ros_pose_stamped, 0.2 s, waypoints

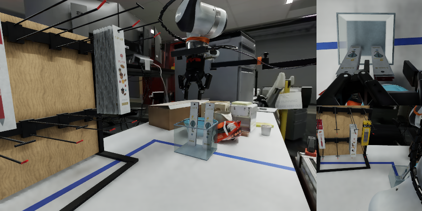R 429 -226 208, 1 18 -98, 100 -7 0, 53. Camera 191 398 267, 54 -83 -13, -84 -54 -2
pose: {position: {x: 0.4290, y: -0.2263, z: 0.2076}, orientation: {x: -0.728, y: -0.680, z: -0.065, w: 0.063}}
gripper: {position: 0.0525}

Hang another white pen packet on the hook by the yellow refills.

pose: {position: {x: 0.4268, y: -0.2265, z: 0.1964}, orientation: {x: -0.727, y: -0.680, z: -0.065, w: 0.064}}
gripper: {position: 0.0527}
